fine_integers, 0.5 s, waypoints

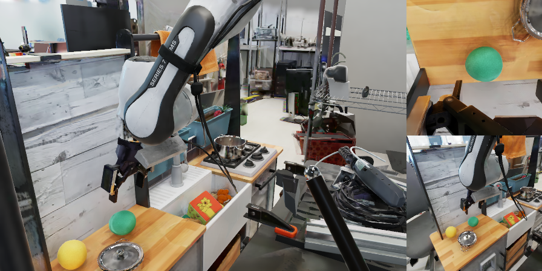R 667 187 239, 23 2 -97, 0 100 2, 88. Camera 119 684 638, 51 -80 -32, -84 -54 0
66662,18713,23929,82,29099,231,8836

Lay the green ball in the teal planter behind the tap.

69286,17933,16427,-55,28791,152,8839
